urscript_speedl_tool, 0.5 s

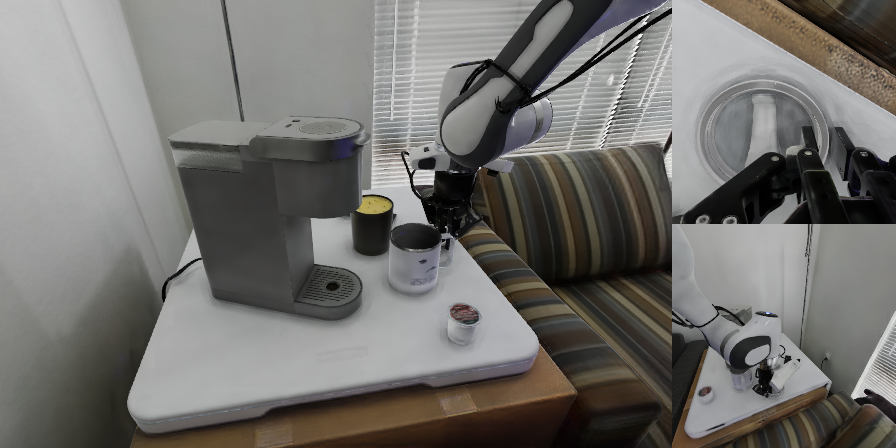R 217 419 623, 0 100 0, 60 0 -80, 19. Camera 434, -2 51 86, 100 4 0

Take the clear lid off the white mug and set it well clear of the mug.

speedl(in_tool([-0.009, 0.014, -0.101, 0.02, -0.07, 0.09]), a=5)
rq_move(157)
